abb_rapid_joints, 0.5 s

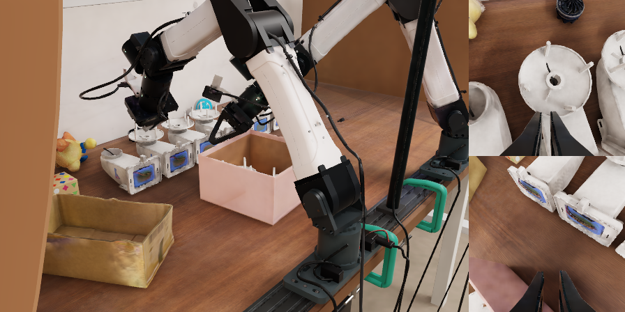R joints 37 117 73 1 -14 6, 397 100 97, 43 62 -66, 66 -71 -24, 13. L joints -7 125 97 -25 9 3, 550 162 108, 57 -22 -79, -24 -97 10, 8. Camera -289 807 480, 61 -69 -40, -75 -66 -1
T_ROB_R: MoveAbsJ [37.4,116.6,72.9,0.6,-13.8,5.9], vmax, fine, tool0;
T_ROB_R: g_MoveTo 13.1;
T_ROB_L: MoveAbsJ [-6.7,124.6,96.6,-25.0,9.2,3.0], vmax, fine, tool0;
T_ROB_L: g_MoveTo 8.4;

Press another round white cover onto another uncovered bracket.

T_ROB_R: MoveAbsJ [40.4,107.2,72.9,-10.2,-26.2,-17.7], vmax, fine, tool0;
T_ROB_R: g_MoveTo 21.1;
T_ROB_L: MoveAbsJ [-4.0,114.3,75.5,-4.5,29.0,-0.7], vmax, fine, tool0;
T_ROB_L: g_MoveTo 0.0;
